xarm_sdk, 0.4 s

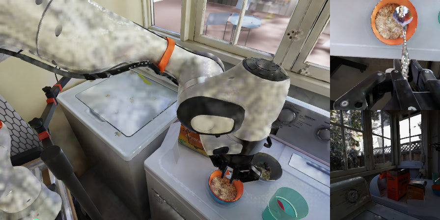R 525 -345 207, 8 -2 -100, 31 -95 4, 18. Camera 235 -459 685, 41 62 -67, 83 -56 0
arm.set_servo_cartesian([524.5, -345.5, 206.6, 177.7, -3.8, 18.0])
arm.set_gripper_position(179)

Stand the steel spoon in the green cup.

arm.set_servo_cartesian([573.0, -395.9, 240.4, 173.8, 6.6, 37.1])
arm.set_gripper_position(0)
